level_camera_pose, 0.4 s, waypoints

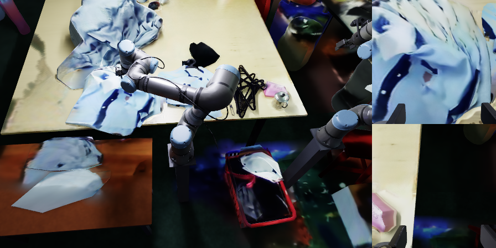R 932 910 1161, -4 89 46, 99 -2 13, 87. L -328 991 1006, -17 93 34, 98 12 14, 88. Camera 1400, 0 83 56, 100 0 0
R733727540496589546599498513087 L418748502483593534598512514088

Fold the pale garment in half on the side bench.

R733727540496589546599498513088 L385775474483596520598515513088
